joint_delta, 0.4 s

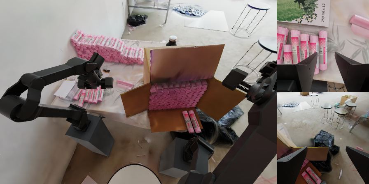R joints -27 43 73 -65 1 1, 181 -382 331, 72 -39 -57, -48 -88 0, 86. L joints -9 66 41 -51 -7 -25, 216 270 75, 26 8 -96, 28 -96 0, 39. Camera -155 -71 653, 56 15 -81, 26 -97 0

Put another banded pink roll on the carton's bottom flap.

L485553423627494491501
